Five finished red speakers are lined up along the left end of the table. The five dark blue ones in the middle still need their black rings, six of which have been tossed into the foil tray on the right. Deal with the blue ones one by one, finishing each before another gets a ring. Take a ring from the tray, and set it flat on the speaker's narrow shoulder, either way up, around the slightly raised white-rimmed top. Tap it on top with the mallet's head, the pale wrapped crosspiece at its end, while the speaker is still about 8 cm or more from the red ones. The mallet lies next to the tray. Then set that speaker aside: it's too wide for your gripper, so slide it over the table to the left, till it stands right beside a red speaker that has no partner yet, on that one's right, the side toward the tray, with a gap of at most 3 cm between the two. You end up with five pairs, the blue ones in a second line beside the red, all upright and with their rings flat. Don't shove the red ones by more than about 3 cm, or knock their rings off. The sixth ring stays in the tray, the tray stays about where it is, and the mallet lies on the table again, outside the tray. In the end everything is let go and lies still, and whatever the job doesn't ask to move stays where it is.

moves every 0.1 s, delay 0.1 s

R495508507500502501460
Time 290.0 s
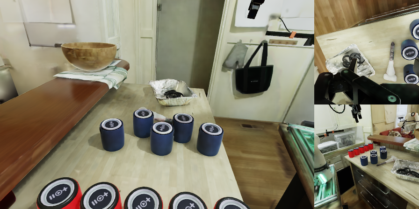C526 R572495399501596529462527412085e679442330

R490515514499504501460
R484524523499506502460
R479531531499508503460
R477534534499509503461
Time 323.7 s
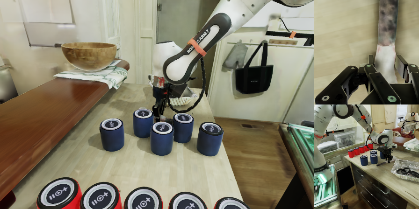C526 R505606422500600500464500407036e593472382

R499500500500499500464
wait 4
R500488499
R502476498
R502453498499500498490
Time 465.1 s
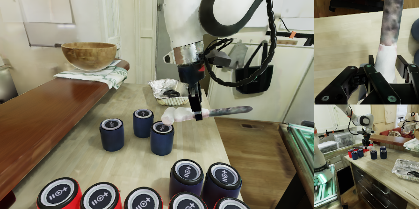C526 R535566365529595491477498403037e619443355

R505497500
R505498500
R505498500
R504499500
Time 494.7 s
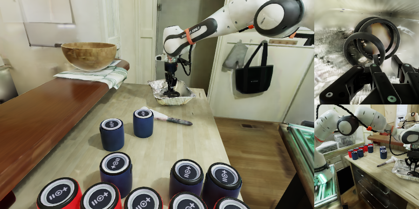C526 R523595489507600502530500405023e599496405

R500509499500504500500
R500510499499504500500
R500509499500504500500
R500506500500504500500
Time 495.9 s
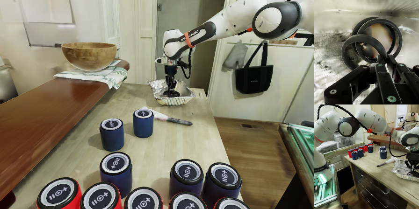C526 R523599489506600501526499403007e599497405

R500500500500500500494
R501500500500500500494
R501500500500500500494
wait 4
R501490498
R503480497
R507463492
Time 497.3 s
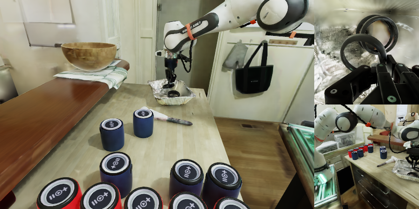C526 R522585489504600504526503404007e600489403

R519477480496500498494
R516490483496500498494
R514498486497500498494
R511499488497499498494
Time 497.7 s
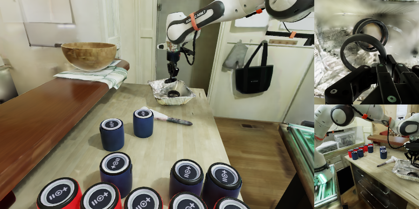C526 R524580487505600503526502403007e603482401

R509497489498499498494
R507495491
R505494493
R504496496
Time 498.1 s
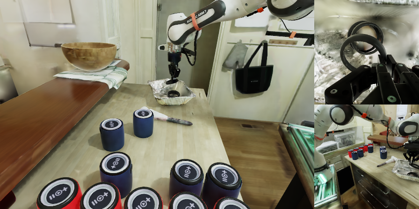C526 R526580484506600502526500403007e603480401

R503498499
hold
R500502502
R499502502
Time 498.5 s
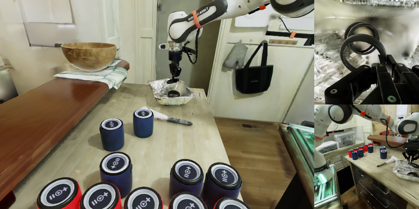C526 R527579483506600501526499403007e604479400

R499502503
R499502503
R499502503
R498502502
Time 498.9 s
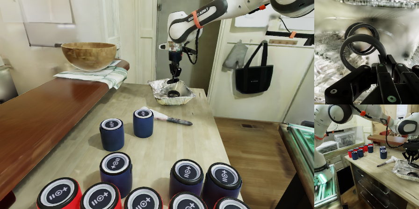C526 R527579483507600501527499404007e604479400

R498502502
R498502502
R498502502
R498502502
R498501502
R498500502
R498500502
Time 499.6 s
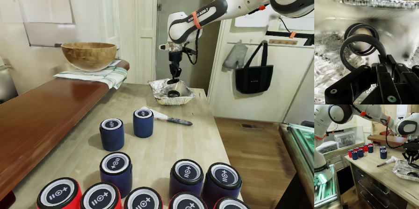C526 R527579483507600501527499404007e604479400

R498499502
R498500502
hold
hold
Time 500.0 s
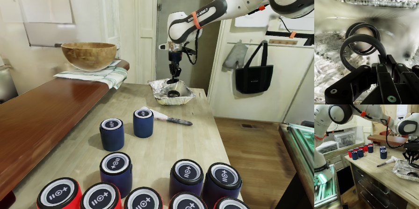C526 R527579484506600501527500404007e604479401

hold
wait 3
R496493489500501501494
R492487479501502502494
R488482466501503503494
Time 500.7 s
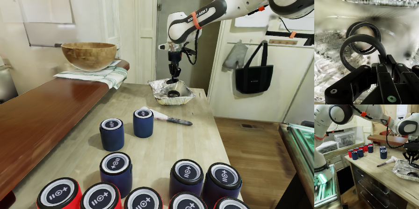C526 R525579483506600501527500404007e604479400

R486478457502505504494
R487476450503506505494
R495481458503505504494
R498485456502506504494
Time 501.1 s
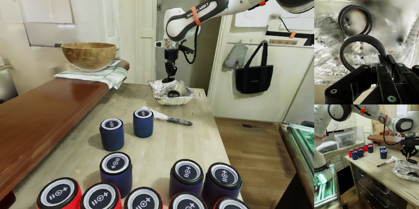C526 R518574473502600503526503404007e603474396

R499489454502506504494
R496491450502507504494
R499493458502506504494
R498494456502506504494
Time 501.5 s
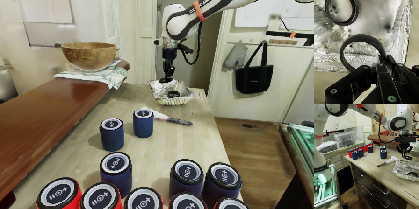C526 R514572462500600505524505403007e604467390

R498494455503507505494
R496495451503507505494
R499495459503506504494
R499495457503506504494
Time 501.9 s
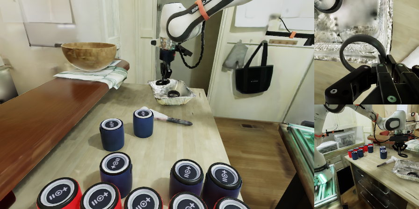C526 R509572451496600507521507402007e605463385

R499495457503506504494
R497495454503507505494
R500495462503506504494
R500495461503506504494
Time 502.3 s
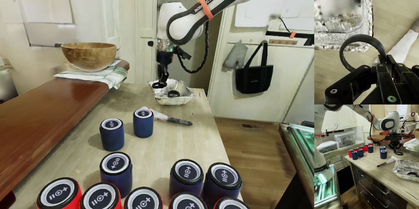C526 R504572439493599508518509402007e605460380

R499495460504506504494
R497495456504506505494
R500495463503506504494
R500495461503506504494
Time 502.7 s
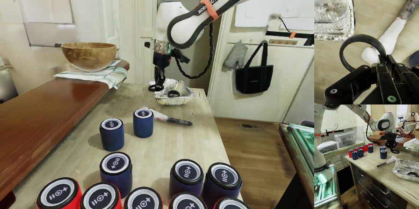C526 R500572428490599511515512402007e604457376

R499495461503506504494
R497495457503506505494
R500495465503506504494
R499495463503506505494
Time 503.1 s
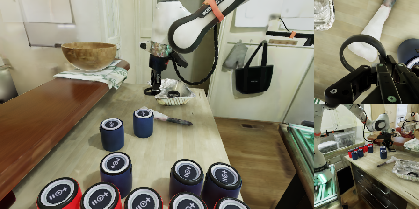C526 R495572417487598513512515402007e604456371

R498495463503506505494
R497495459503507505494
R500495467503506504494
R500498467503506505494
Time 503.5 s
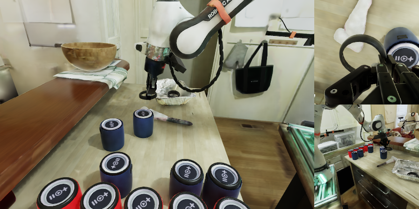C526 R491572405485598515509517402007e603455367

R500500470503506505494
R501502472503506505494
R502503474502506504494
R503502480502505504494
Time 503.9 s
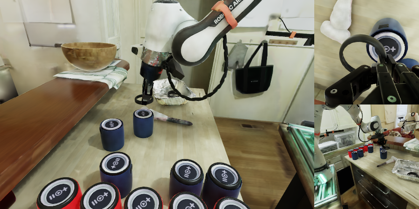C526 R488573396482597518506520402007e601455364

R504504485502505504494
R505505490501504504494
R506506492501504503494
R505507494501504503494
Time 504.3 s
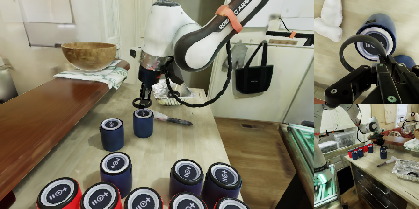C526 R487574391481596520504521402007e601455361

R504507494501504503494
R503508494501504503494
R503509493500504503494
R504507495500504503494
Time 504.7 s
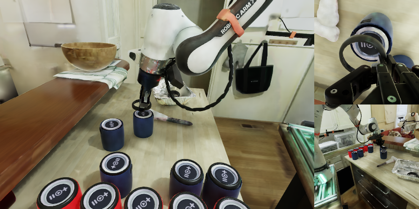C526 R486576389480596521503522402007e600455361

R505505497500503503494
R506503500500503502494
R507501501500503502494
R507501501500503502494
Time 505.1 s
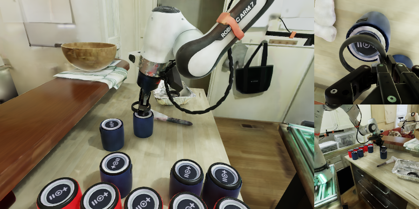C526 R486577389480596521503522402007e599456360

R506501500500503502494
R506501500
R506499499
R505497499
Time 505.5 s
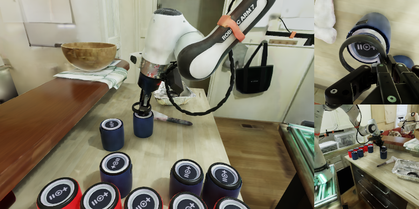C526 R486578389479595521500522402007e599456360

R504496500
R503495500
R502496500
R501498500
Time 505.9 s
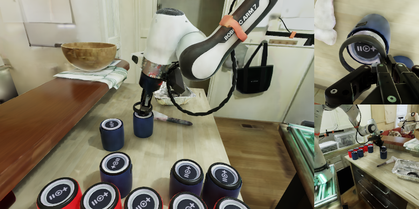C526 R487577389478595522499522402007e600455360

hold
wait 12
R499505500497500499494
R499508500493500499494
R499508500493500499494
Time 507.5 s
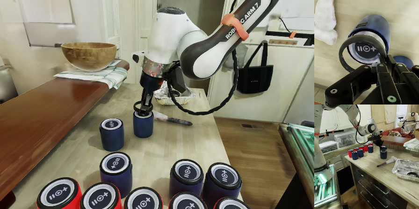C526 R488577389479595521499521402006e600455360

R498509500494499500494
R496509500495499500494
R495507497496499500494
R494508497497499501494
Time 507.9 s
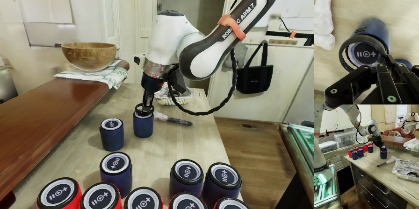C526 R489580389480596517499518402006e600456361

R493508498497499501494
R493507498497499501494
R492505499497499502494
R492503499498499502494
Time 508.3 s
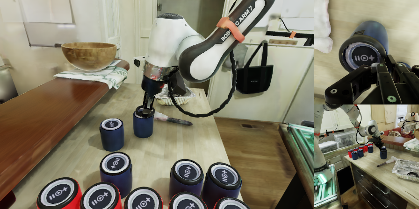C526 R489582389481597517499517401006e599456362

R491502499498499502494
R491501499498499502494
R491501499498499502494
R492501499498499502494
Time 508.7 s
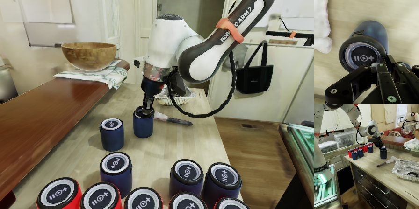C526 R488582389480597516499517401006e599457362

R495501500
R498501500
hold
hold
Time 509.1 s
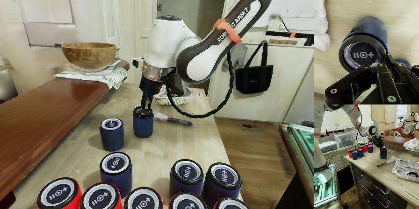C526 R487582389479597515499515401006e598457363

hold
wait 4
R501499500500500500514
R501499500500500500510
R501499500500500500509
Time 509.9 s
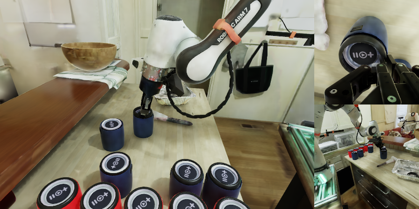C526 R487582389479597515500515401017e598457363

hold
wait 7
R501488500
R501478500
R508473513497504497540
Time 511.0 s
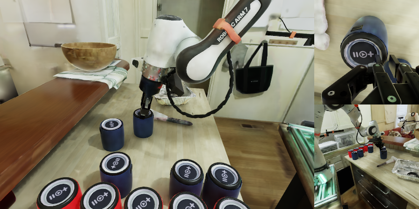C526 R486581389478596515500515401016e599457363

R517473524495508494540
R521478531495509492537
R523486537495509492527
R524494537494509492518
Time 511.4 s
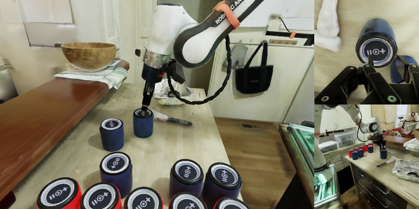C526 R491573397483598512492511401048e603454365

R524499538494509491508
R519501530495507493500
R518501530495507493500
R518503532494508493500
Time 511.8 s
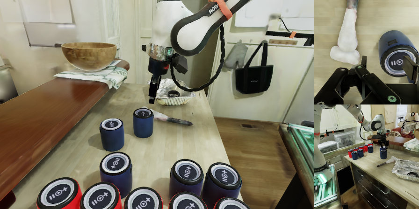C526 R498573408489599508485506401056e605454368

R520504536494509492500
R515504532495507493500
R511516529495506494500
R508526524496505495500
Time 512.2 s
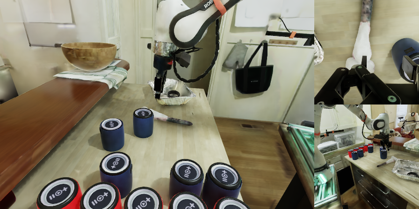C526 R504572418495600504477502403056e605455372

R507532521496505495500
R506532519497504495500
R503526515498503496500
R500522511499502497500
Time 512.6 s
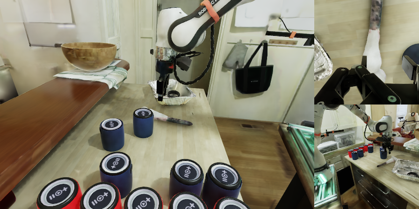C526 R507580423498600501474500404056e604458375

R497519506499501497500
R496517504
R496516504
R496516504
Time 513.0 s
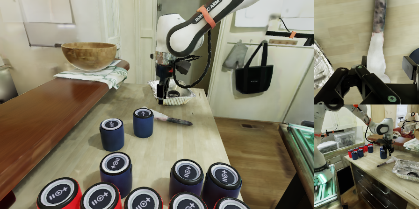C526 R508584424499600500473499404056e602460377

R496516504
R496516504
R496515505
R495512505
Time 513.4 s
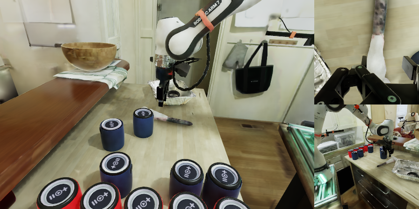C526 R508587423500600499473499404056e601461378

R495509505
R495507505
R496506505
R496507505
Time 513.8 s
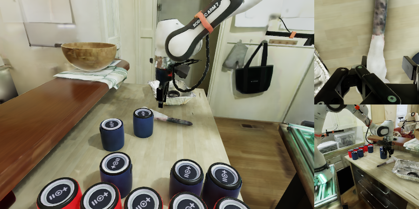C526 R508587423500600499473499404056e600462378

R496506504
R497505503
R498503502
hold
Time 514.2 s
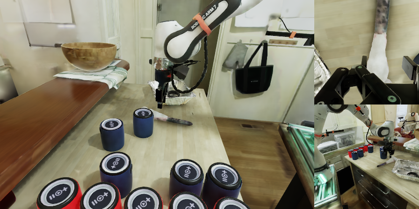C526 R507589424500600499473499404056e599463379

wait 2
R501499500
R502499500
R502499500
R502499500
R502499500
R502499499
R502499499
R502499499
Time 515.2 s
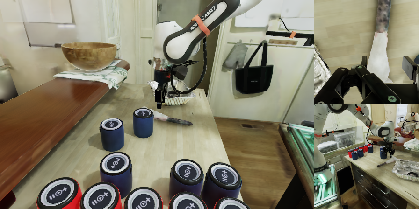C526 R506589425500600500473500404056e599464378

R501499499
R501499499
R501499499
R501499499
R501499499
R501499499
R502509498500503500500
R503520498500505500500
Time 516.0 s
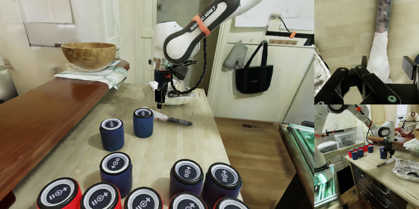C526 R507589425500600500472500404056e599464379

R503529498500505500500
R501534500500503501500
R499535501
R498530502
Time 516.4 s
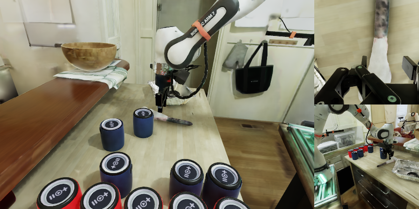C526 R508596424501600499468500405056e597466379

R497525502
R496520502
R496517503
R496516503
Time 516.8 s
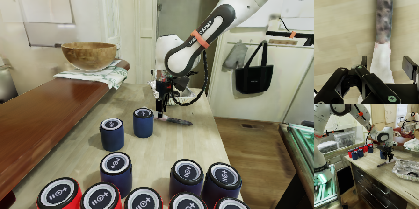C526 R508601424500600499468499405056e596468380

R496516503
R495516503
R495515503
R495513504
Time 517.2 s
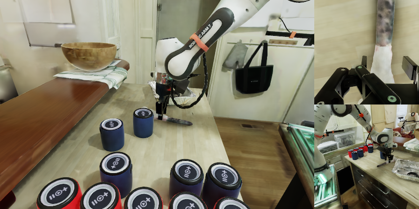C526 R509604423500600499468499405056e595469381

R495510504
R494508504
R494507504
R494506504
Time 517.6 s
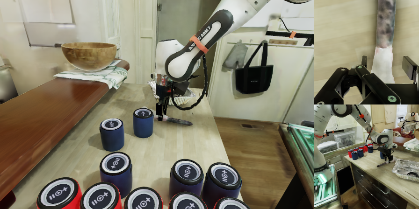C526 R509605423500600499468499405056e594470381

R494506504
R495506504
R495505503
R497503502
R498501501
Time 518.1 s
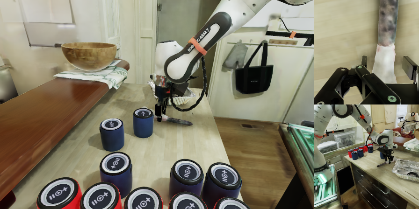C526 R507607424500600500468500405056e594471381

hold
hold
hold
R502499499
